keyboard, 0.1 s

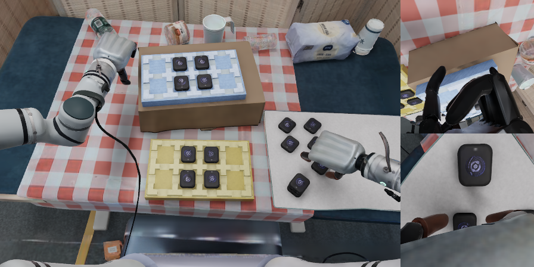R 330 666 289, 0 100 -1, -71 0 70, 47, tips -5 88 130, -13 126 157, -17 76 90, -33 82 79, -47 83 64. L -186 582 543, 41 89 21, 9 -27 96, 74, tips 30 82 134, 44 144 144, 33 86 79, 49 84 69, 60 88 52. Camera 723, 2 87 50, 100 -2 0

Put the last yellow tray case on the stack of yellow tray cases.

R> d4 f2 w3 z6 L> x1
